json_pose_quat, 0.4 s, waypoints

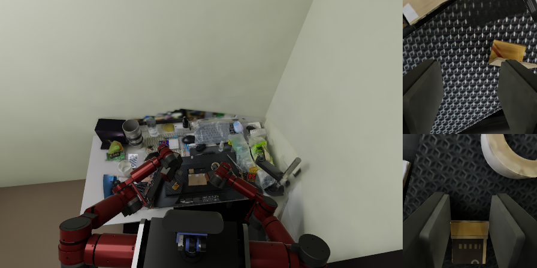R 488 -104 68, 24 13 -96, 46 -89 0, 28. L 452 129 110, -9 -18 -98, -92 40 0, 40. Camera -96 -15 1380, 56 1 -83, 5 -100 2
{"right": {"position": [0.488, -0.104, 0.068], "rotation": [0.034, -0.962, -0.233, -0.135], "gripper": 0.028}, "left": {"position": [0.452, 0.129, 0.110], "rotation": [0.087, 0.545, -0.832, 0.054], "gripper": 0.040}}

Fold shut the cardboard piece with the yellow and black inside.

{"right": {"position": [0.487, -0.104, 0.070], "rotation": [0.039, -0.958, -0.232, -0.166], "gripper": 0.021}, "left": {"position": [0.408, 0.138, 0.108], "rotation": [0.092, 0.471, -0.876, 0.047], "gripper": 0.030}}
